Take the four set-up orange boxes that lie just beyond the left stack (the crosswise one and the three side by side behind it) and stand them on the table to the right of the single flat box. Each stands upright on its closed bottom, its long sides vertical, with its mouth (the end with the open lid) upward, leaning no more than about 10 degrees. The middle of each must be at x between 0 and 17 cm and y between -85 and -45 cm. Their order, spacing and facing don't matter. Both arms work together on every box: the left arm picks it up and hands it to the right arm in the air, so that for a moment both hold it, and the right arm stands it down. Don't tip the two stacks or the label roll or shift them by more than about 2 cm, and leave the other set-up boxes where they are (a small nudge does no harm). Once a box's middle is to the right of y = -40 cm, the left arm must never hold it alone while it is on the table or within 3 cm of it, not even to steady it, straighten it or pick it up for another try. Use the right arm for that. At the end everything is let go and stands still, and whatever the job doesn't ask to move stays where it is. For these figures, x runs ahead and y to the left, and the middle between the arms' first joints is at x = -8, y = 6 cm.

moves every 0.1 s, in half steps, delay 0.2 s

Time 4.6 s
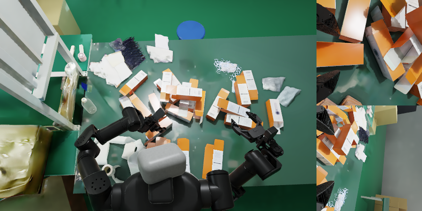C566 R603749348459526588591500542093e576776248 L501815355541585531559501419072e408744299

L503528493
L503526493
L503530495
L503536493
L503528493
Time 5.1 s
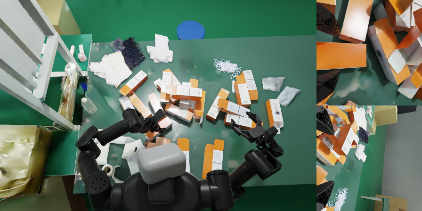C566 R603749348459526588591500542093e576776248 L501822356541585531559501420072e409746298

L503526493
L503528495
L502522491498500500460
L502512491498500500460
L503504495498500498460
